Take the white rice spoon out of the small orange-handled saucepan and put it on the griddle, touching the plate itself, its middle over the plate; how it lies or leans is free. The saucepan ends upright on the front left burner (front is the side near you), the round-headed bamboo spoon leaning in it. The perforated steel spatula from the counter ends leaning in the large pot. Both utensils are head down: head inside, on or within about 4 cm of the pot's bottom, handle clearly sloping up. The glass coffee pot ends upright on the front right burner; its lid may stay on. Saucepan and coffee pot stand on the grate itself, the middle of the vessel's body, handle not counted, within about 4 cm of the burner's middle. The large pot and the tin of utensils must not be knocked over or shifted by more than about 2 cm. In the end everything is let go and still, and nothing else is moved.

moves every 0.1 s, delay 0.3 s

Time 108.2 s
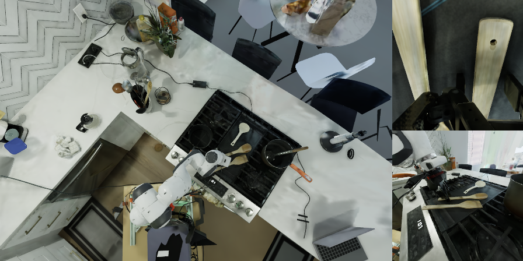C576 R549867291529595510466500594043e449749221

R498499500
R498499500
hold
hold
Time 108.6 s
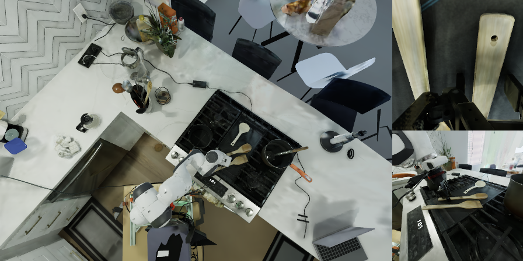C576 R550866292529595510465500594043e450749221

hold
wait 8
R498500499500500500460
R498500499500500500460
R498500499500500500460
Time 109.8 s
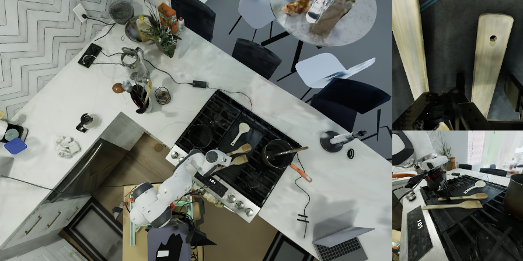C576 R550866292529595510465500594043e450749221

R498500499500500500470
R498501499500501500477
R498501499500501500477
R498501499500501500477
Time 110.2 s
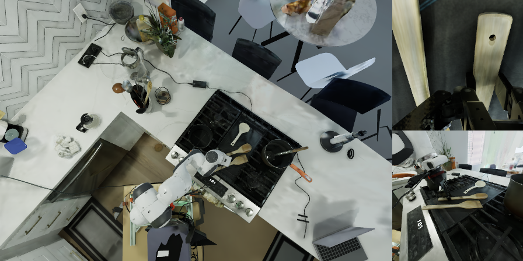C576 R550866292529595510465500594024e449749221

hold
hold
hold
hold
hold
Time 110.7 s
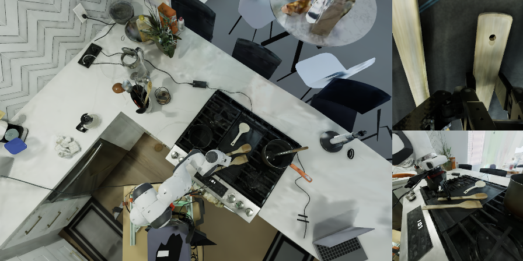C576 R549866292529595511466500594024e449749221

hold
R501491499
R501481499
R496465501
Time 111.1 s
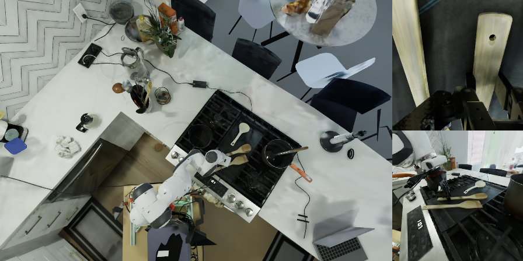C576 R549866292529595511466500594024e449749221

R491450504500499501490
R480438509500499503490
R470433513499499504490
R460434516499500505490
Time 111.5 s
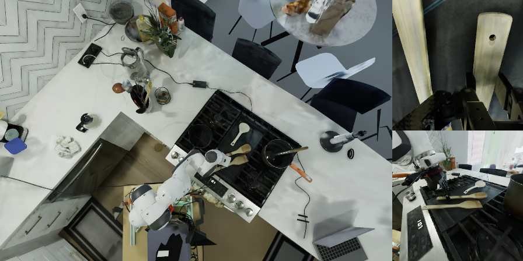C576 R548863291528595510466501594024e447748218

R454437518498500505490
R450444519498500504490
R447449519498500504490
R450459517499500503490
